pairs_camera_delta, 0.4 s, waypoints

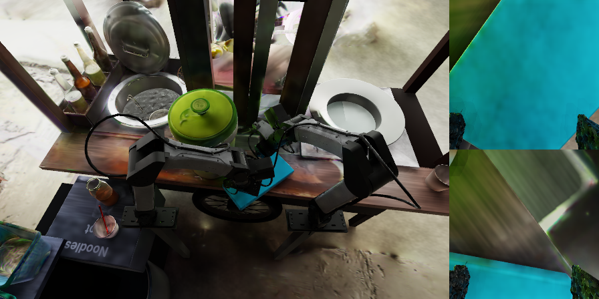R 160 -3 928, -26 28 92, 71 -59 38, 74. L 71 137 856, 12 34 93, 95 24 -21, 81. Camera 855, -3 -55 -83

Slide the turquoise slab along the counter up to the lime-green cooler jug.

R: position x=+41 y=+48 z=-29 rotation rx=-4.8 ry=+5.8 rz=+1.7 grip=-6 | L: position x=-34 y=+20 z=-14 rotation rx=-0.1 ry=+8.6 rz=+15.5 grip=-1
